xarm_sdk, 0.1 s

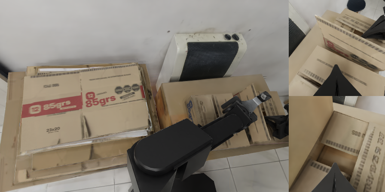R 428 -290 114, 63 18 -76, 30 -96 1, 0. L 467 -141 176, 34 -70 -63, -89 -45 1, 0. Camera 315 322 733, 38 -15 -92, -12 -99 11
right.set_servo_cartesian([427.9, -290.4, 114.3, 179.1, -40.7, 17.8])
right.set_gripper_position(0)
left.set_servo_cartesian([467.1, -140.6, 175.7, 178.9, -50.8, -62.2])
left.set_gripper_position(0)

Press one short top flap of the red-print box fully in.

right.set_servo_cartesian([428.0, -284.7, 109.5, 179.6, -40.7, 17.0])
left.set_servo_cartesian([472.1, -135.7, 174.0, 179.7, -50.4, -62.4])
